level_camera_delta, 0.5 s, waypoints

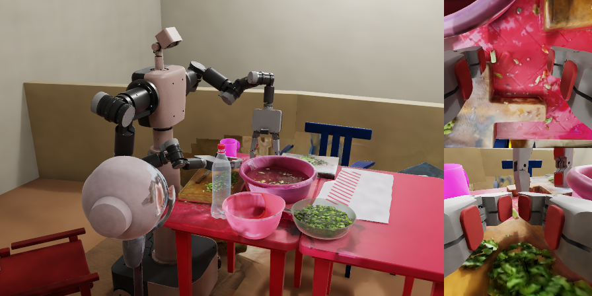R 85 772 1914, 65 26 72, 74 1 -67, 13. L 216 783 1953, -6 97 -23, -93 3 37, 106. Camera 844, 0 34 94, 100 0 0

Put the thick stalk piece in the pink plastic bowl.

R493494504501499501499 L496501501500500501501
